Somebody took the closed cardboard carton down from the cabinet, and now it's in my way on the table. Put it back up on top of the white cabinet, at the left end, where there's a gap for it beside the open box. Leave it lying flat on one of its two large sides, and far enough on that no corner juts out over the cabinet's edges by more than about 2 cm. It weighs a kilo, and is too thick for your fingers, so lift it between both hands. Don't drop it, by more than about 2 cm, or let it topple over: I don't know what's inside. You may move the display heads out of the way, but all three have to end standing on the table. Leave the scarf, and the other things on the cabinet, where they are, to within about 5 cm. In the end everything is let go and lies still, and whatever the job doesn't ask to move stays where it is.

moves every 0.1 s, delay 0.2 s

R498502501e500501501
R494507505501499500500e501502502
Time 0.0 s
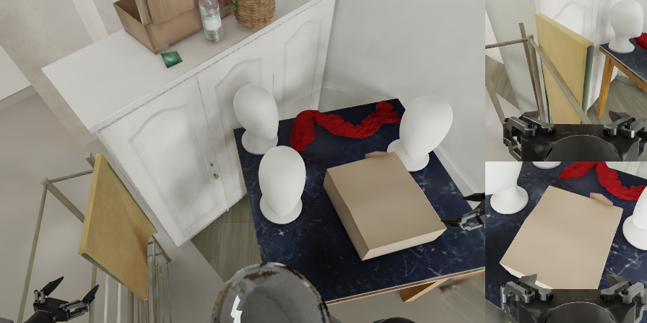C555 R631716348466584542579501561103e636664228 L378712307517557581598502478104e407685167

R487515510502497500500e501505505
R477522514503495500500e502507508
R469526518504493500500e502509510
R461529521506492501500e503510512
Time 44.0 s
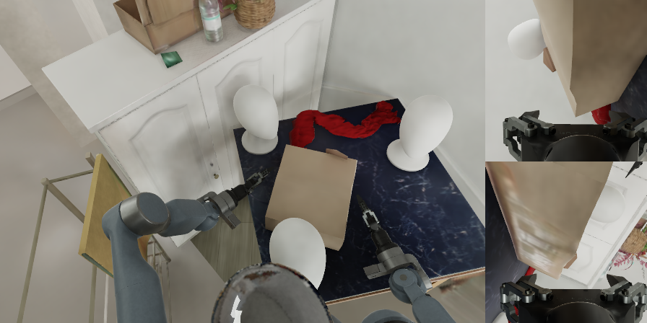C555 R581748378477504597462408494103e619710224 L510748410576512564469593520103e425661324

R487497503 L514501496e490510496
R486497504 L513500497
R485498504 L514500496
R490498503 L510500497
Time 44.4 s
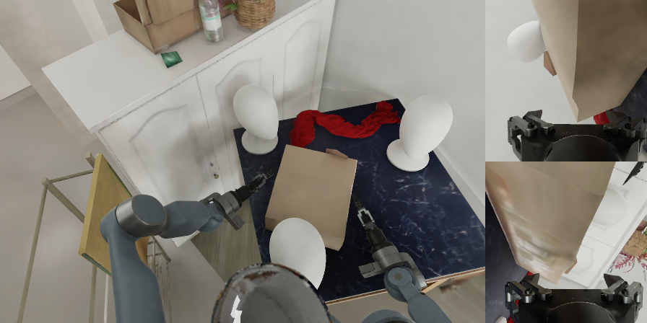C555 R577748379477504597462408495096e618711225 L514749409576512564469593520097e423664323

R490497503 L510501496e492509497
R488497504 L512501497e491511496
R490497502 L508500498
R492496500501499500500 L509499495499501499500
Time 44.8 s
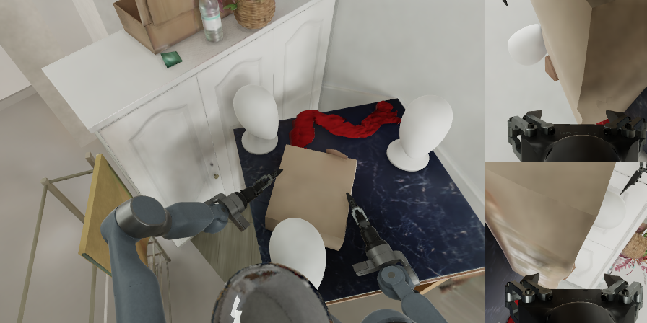C555 R573748380477504597462408495096e617713227 L518749407576512563469593520097e422665323

R492495499501498500500 L510500493499502499500
R491495499 L510499493e494508497
R489494498501497501500 L512499492499503498500e493509497
R487493498501497502500 L515498489499503497500
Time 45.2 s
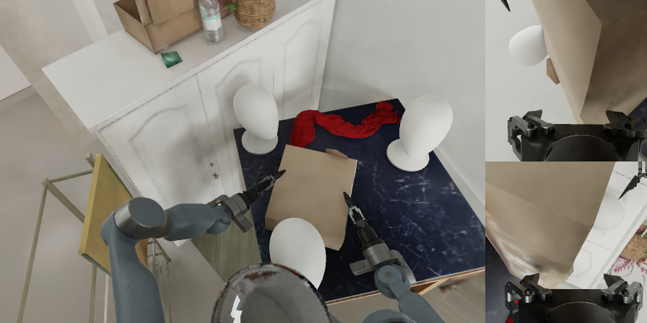C555 R572748381477504597461408495096e617714227 L520749406577512563469593520097e421667322

R485492498501496502500 L518498487499504497500
R485492498501496501500 L518498487499504498500
R483492497502496501500 L521499485498505497500
R481491497502495502500 L523498484498505497500e498508499
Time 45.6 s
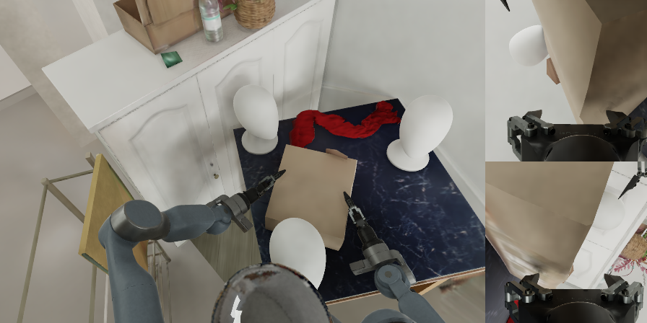C555 R572748381477504597462408495097e617714227 L520749406577511563470593520097e419669321

R480491496502495502500 L525498482498506497500e498509498
R479491496502495502500 L526498481498506497500
R479485497502495502500 L526493482499506496500
R479479498503495502500 L526488483499506496500
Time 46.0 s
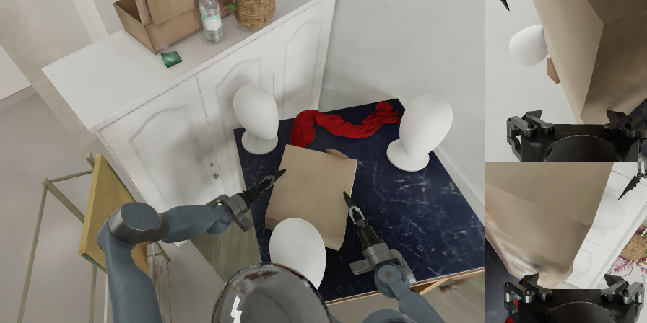C555 R571748381477504597461408495098e617714227 L520749407576511563470593520098e418670321

R479477498503495502500 L526485483499506496500
R480474497504495502507 L527482482500506496500
R480474497504495502500 L527482482500506496500
R480476497503495502500 L527484482499506496500e497501499
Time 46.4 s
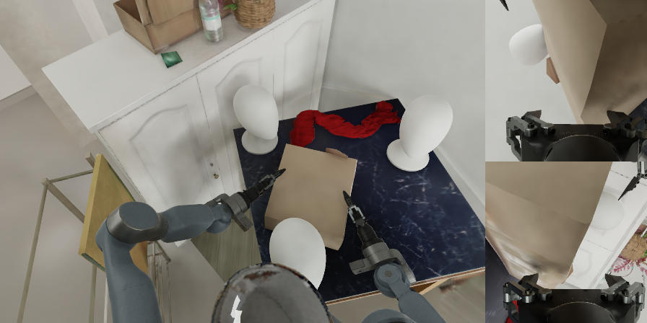C555 R571747381477504597461408495099e617714227 L520748407576512563470593520099e417669321

R480478497503495502500 L526487482499506496500e498503499
R481481497503495502500 L526490481499506496500
R481484497503495502500 L527492480499507496500
R481483498503495502500 L527491481499507496500
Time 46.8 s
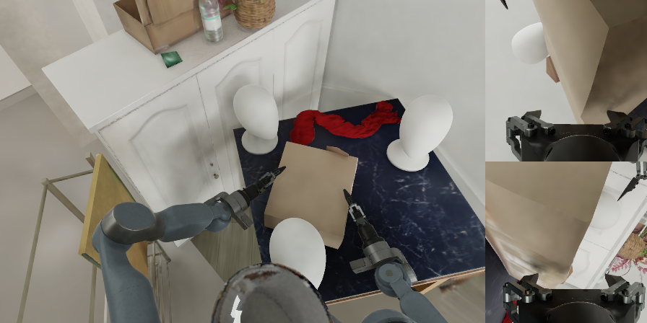C555 R571744381477504597462408495100e618713227 L520745407576512564469593520099e415669320

R480483498503495502500 L526491481499507496500
R480483498504495502500 L526491482500506496500
R480483497504494502500 L526491482500506496500
R480483497504494502500 L526491482500506496507
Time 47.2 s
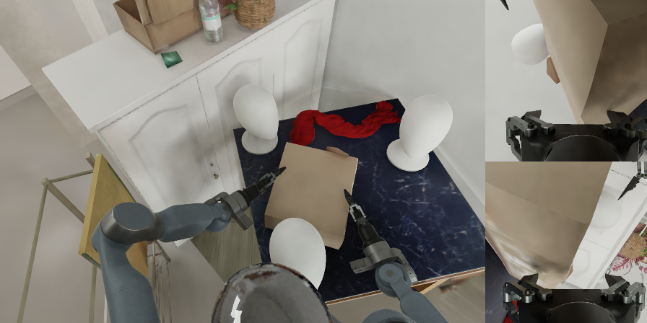C555 R571744381477504597462408495100e618713227 L520745407576512563470593519099e415669320

R481484498503495501500 L527490482500507496500
R481483498503495501500 L527490481500507496500
R481483498503495502500 L527490482500506496500
R481483497503495502500 L527490482500506496500
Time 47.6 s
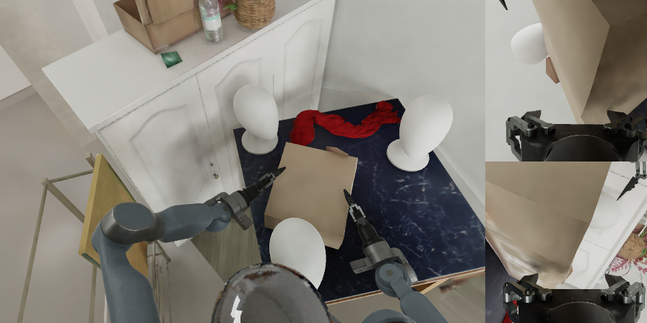C555 R571744381476504597462408495100e618713227 L520746407576512564469593519099e415669320

R481482497504495502500 L527490482500506496500
R480476499504495502500 L528483481500507496500
R478469500504495502500 L528476480500507496500
R476460502503494502500 L525467482499506496500
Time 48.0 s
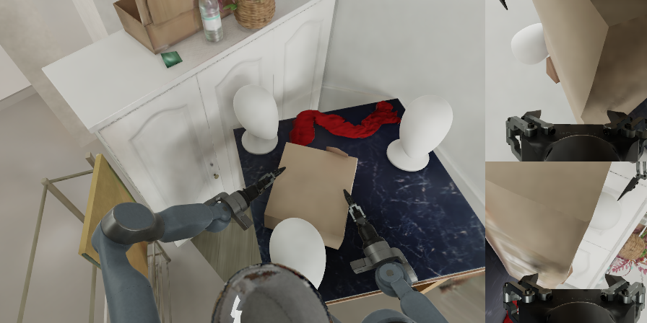C555 R571744381476504597462408495100e618713227 L520745407576512564469593519099e415668320

R475454501503493502500 L524463483499505496500
R473447502504493501500 L523455485500505496500
R472443502504492501500 L521451485500505496500e489478493
R469437502504491501500 L517444486500505496500e486475490
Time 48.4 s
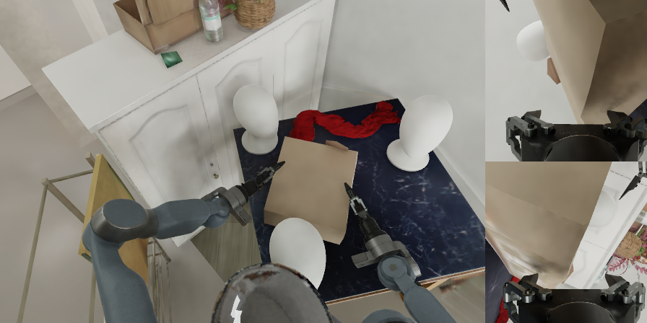C555 R570735383476505597462408495100e620710228 L519736408575512565469593519099e412662318

R468435502504492501500 L516441485500505496500
R461436501504492501500 L509441485501504496500
R456437500504491501500 L502445483501504497500
R451438497505490501500 L496450480500503497500
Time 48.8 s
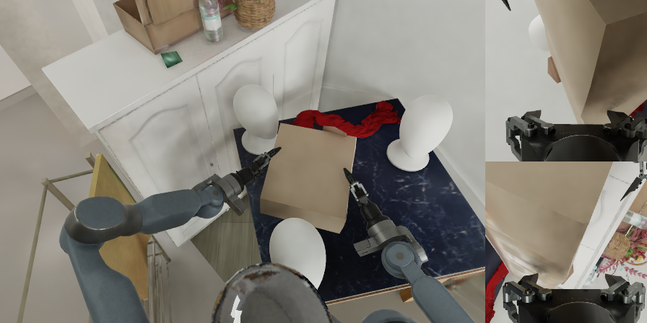C555 R567718387473506596462408495100e624707233 L515718410573511567469593518099e405651314

R450441495505490501500 L494451479500503497500
R448446494504490501500 L491455478500503498500
R446448493504491501500 L489457479500503498500
R445451492503491501500 L487459478500502498500
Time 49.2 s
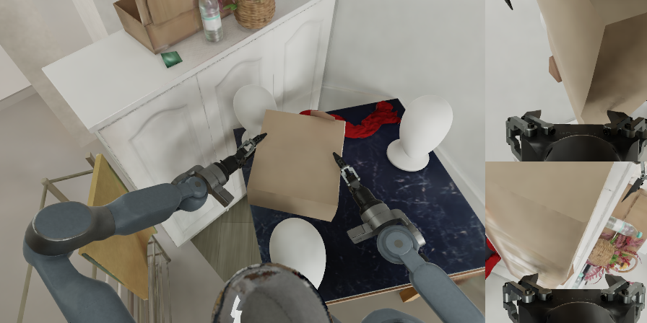C555 R555701390467505594462408492100e628705242 L502700410570511571468593517099e396640304

R445451491503490501500 L486460478500502498500
R446453491504490501500 L486461478500502498500
R446455490504491502500 L485462478501502498500
R446457490503491502500 L485463478501502498500
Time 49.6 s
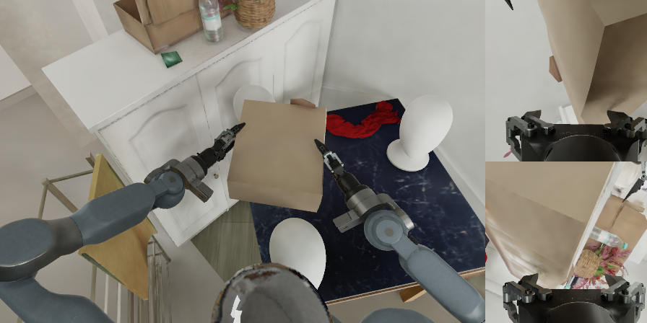C555 R540687392461506592463408490100e630704259 L486686409565511575467593515099e386633291

R445457489503491501500 L484464479501502499500e488486466
R445457489504491501500 L485464479501503499500e490488466
R444457489504490502500 L483464480501502499500
R444459489503490502500 L483465480501502499500
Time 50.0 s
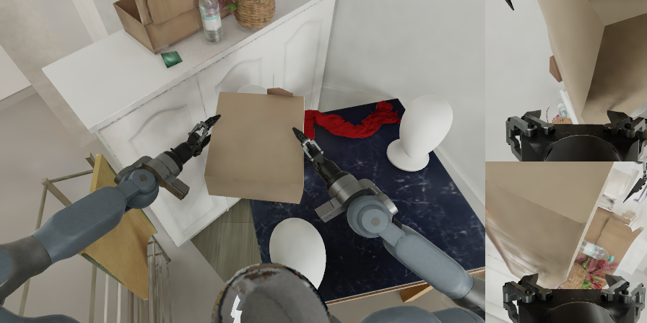C555 R524675393456506589463408488100e627704278 L469674406560511579466593513099e379629276

R447461491503491502500 L485465479501502499500
R446462490503491502500 L485465480501502499500
R446463490502491502500 L485464480501502499500
R444464489502491502500 L484464482501502499500
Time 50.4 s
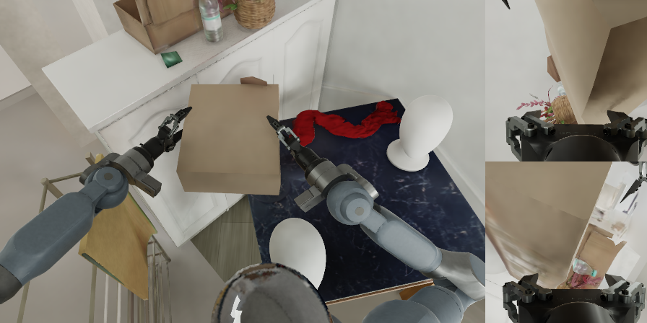C555 R507663394449505586464408484100e615709299 L451663404555511583465593510099e373629262

R444464489502491502500 L484462483502502498500
R443466489502490501500 L483463484502502498500
R443466490502490501500 L483463485502502499500
R455476490502492502500 L496470488502503499500
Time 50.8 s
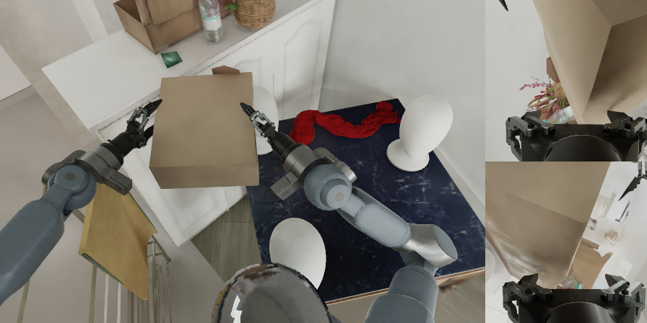C555 R490651395444505583465408482100e599707317 L433652401549512586464593508100e370632250

R467484489502493502500 L508477491502504499500
R473490490501494501500 L515484491501505499500
R472488488501493501500 L514483491501505498500
R472488487501493501500 L513483491502506499500
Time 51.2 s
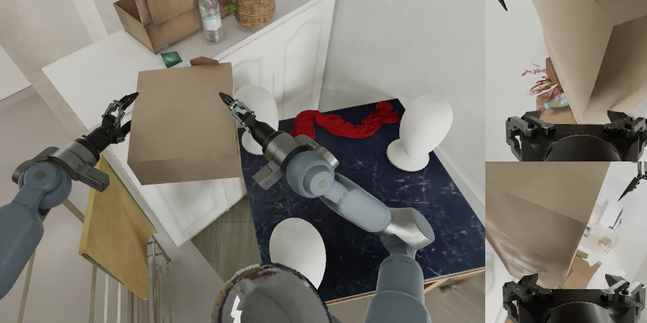C555 R479644397441504580467408480100e589704326 L422645400545512589463593506100e368634245

R472489487501493501500 L513483491502506499500
R471489487501493501500 L513483492502505499500
R476492487501494501500 L518485492502505499500
R476493487501494501500 L518485493502505499500
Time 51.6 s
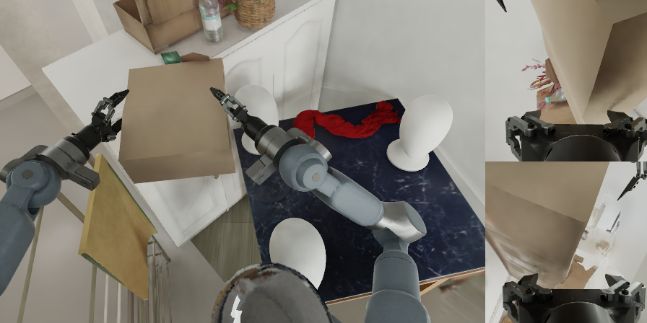C555 R474640398439504579467408479100e584702329 L417642400544512589463593506100e368634243

R474492488501494501500 L516485493501505499500
R471490488501494501500 L514483494501505498500
R471489488501493501500 L514483494502505498500
R471489488501493501500 L514484494502505499500
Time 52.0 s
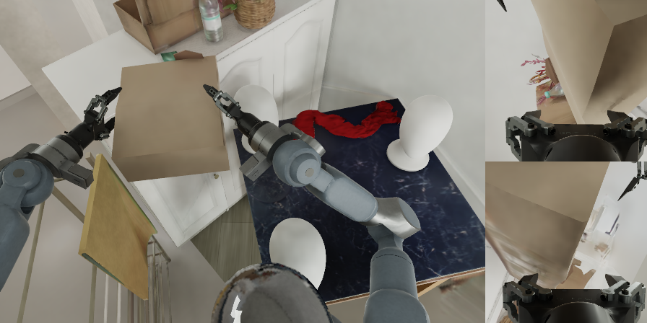C555 R470639399438504578467408479100e581700332 L413640400542512590463593505100e368635243

R471489488501493501500 L514483494502505499500
R470489487502493501500 L513482494502505499500
R475491486502493502500 L518485494502506499500
R475491487502493502500 L518485496502506499500
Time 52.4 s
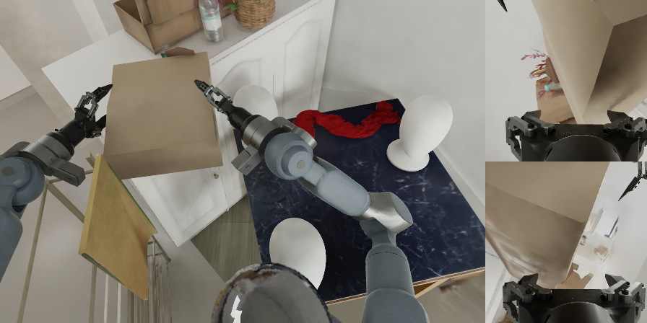C555 R465636401436505577467408478100e576698334 L408638401540512591463593504100e368635242

R473491489501494502500 L517485497502505499500
R470490489501493502500 L514484499502505499500
R471490489502493501500 L515485499502505499500
R471490489502493501500 L516485499502505499500
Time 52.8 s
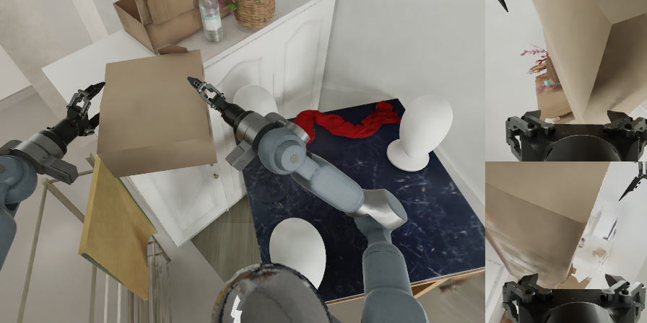C555 R460635402435504576468408478100e573697336 L404636401539512591463593504100e368634242

R471489489501493502500 L516484499502505499500
R470489489501493502500 L516483500502505499500
R474491487502493502500e494490505 L519485499502506499500
R474493488502493502500e497490504 L520487500502506499500
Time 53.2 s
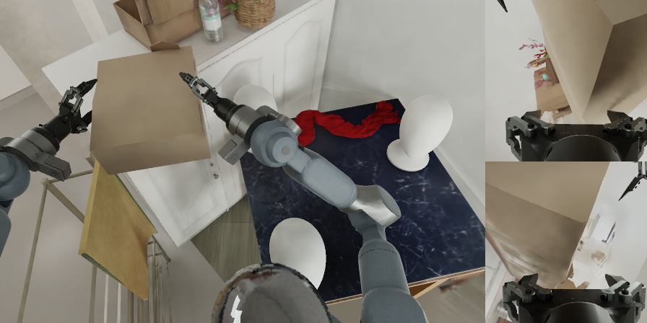C555 R455634405433505574468408477100e569695337 L399635403537512592463593503100e368633243

R475494491502494501500 L522487503502506499500
R474494493501494501500 L521486504503506498500
R471493491501493502500 L519486504503505498500
R471493491502492502500 L519486505503505499500
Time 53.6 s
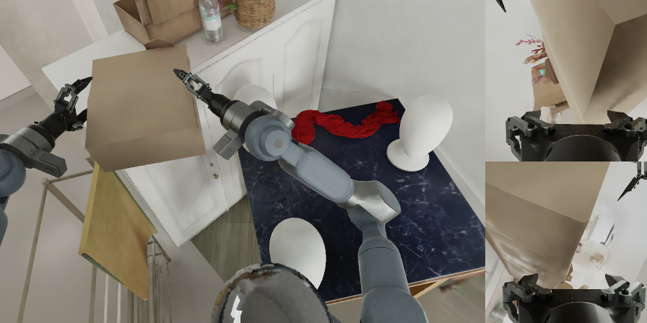C555 R452633408432504573468408476100e568692338 L395635405536512593463593502100e369632245

R471494491502492501500e493490504 L520484506503506499500
R471494490501493502500e493488505 L519484505503506499500
R475493488501494502500 L523483503503506498500
R475494489501494501500 L525483504503506498500
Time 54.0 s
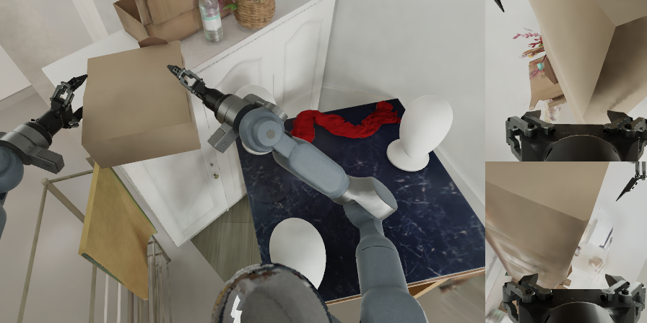C555 R447633412430504572469408475100e566690340 L391636409534512593463593501100e370631248

R472493489502493502500 L522484506503506499500
R470493489502492502500 L521485506503506499500
R471495490501492502500e492489504 L522485507503506499500
R471493490501493502500e493487504 L522485507503506498500
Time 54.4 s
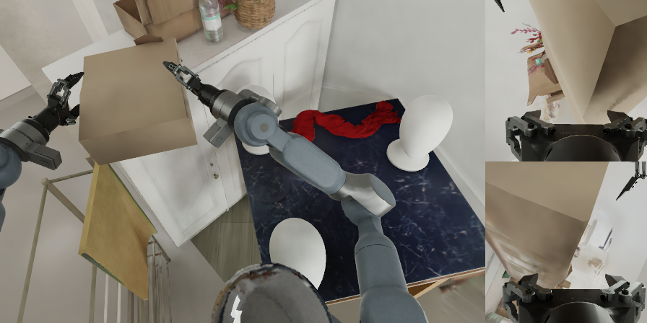C555 R444634416430504571469408475100e565687341 L387636412532512594463593501100e370630251

R472493490502493501500 L524483507503506498500
R471493490502493502500 L524483508503506498500
R472492485502493502500 L524483506503506498500
R472492485502493502500e492489503 L524484506503506499500
